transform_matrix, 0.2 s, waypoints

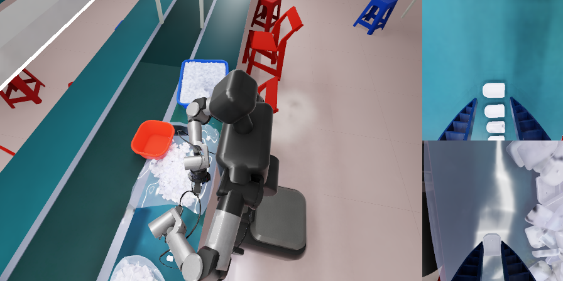R 193 47 6, 1 -1 -100, 100 10 0, 21. L 252 353 23, 0 0 -100, -100 0 0, 42. Camera 31 498 1203, 11 -53 -84, -98 -20 0
right matrix: -0.099 0.995 0.006 0.193 0.995 0.099 -0.006 0.047 -0.006 0.005 -1.000 0.006; gripper: 0.021
left matrix: 0.004 -1.000 -0.004 0.252 -1.000 -0.004 -0.001 0.353 0.001 0.004 -1.000 0.023; gripper: 0.042

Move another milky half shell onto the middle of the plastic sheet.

right matrix: -0.102 0.995 0.003 0.192 0.995 0.102 -0.005 0.048 -0.005 0.002 -1.000 0.003; gripper: 0.016
left gripper: 0.044
